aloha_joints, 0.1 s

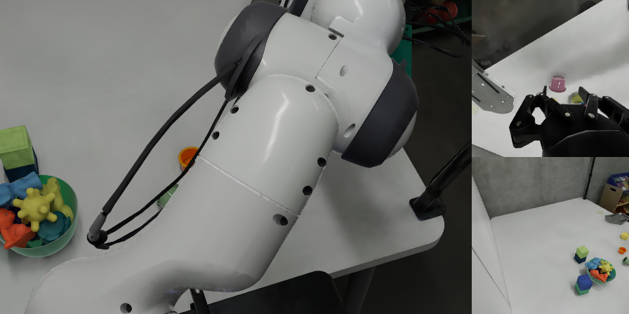R joints -56 59 15 -80 -5 136 -106, 535 -465 90, 10 15 -98, -89 46 -2, 80. Camera -251 -8 1152, 55 -19 -81, -32 -95 0
[-0.970, 1.032, 0.264, -1.397, -0.085, 2.372, -1.843, 0.91]

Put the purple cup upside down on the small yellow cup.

[-1.054, 1.145, 0.348, -1.236, 0.000, 2.231, -1.962, 0.92]
